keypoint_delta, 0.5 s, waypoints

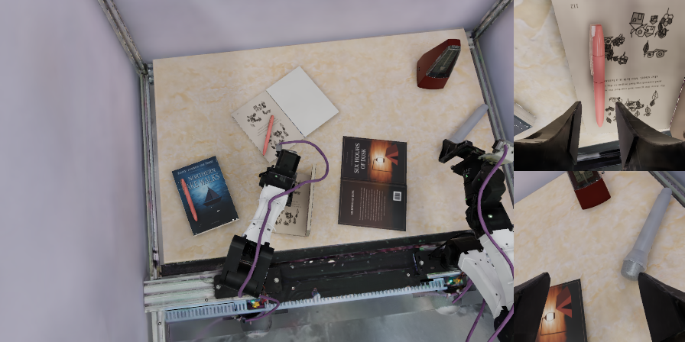R 582 1181 394, 17 29 94, 91 32 -26, 90. L 62 1309 276, 4 97 22, 98 0 -20, 36. Camera 1370, 0 96 27, 100 0 0

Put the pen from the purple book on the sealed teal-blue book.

L501532502497499506506499504
